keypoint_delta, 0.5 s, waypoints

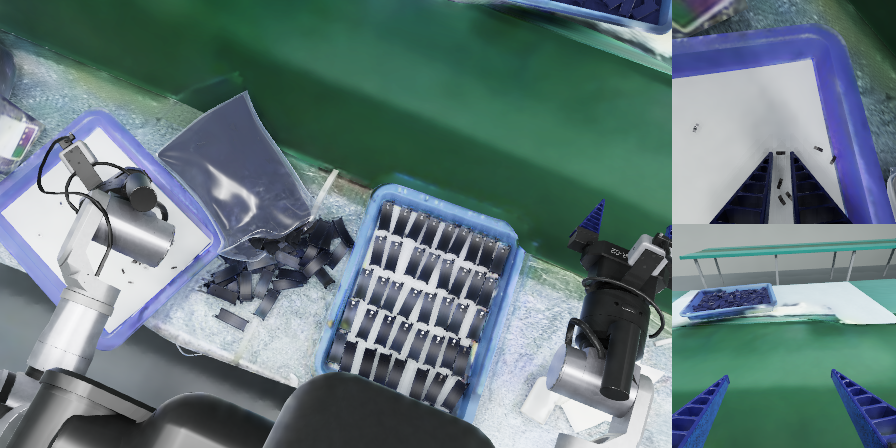R 453 1019 256, 37 24 89, 92 1 -39, 103. L -381 1141 343, -36 80 49, 80 -1 60, 19. Camera 1155, 0 97 24, 100 0 0

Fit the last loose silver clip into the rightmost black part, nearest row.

R500500500 L499502501502501501495500495
